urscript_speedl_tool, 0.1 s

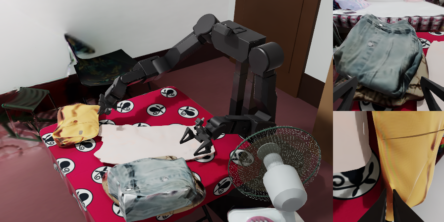R -352 1151 1665, -61 79 -3, -79 -62 -6, 9. L 97 1080 1297, -78 33 -53, -56 2 83, 99. Camera 1230, 0 56 83, 100 0 0

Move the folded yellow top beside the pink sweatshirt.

speedl(in_tool([0.004, -0.012, 0.003, 0.03, -0.04, -0.02]), a=5) # right
rq_move(255) # right
speedl(in_tool([0.000, 0.000, 0.000, 0.00, 0.00, 0.00]), a=5) # left
rq_move(3) # left
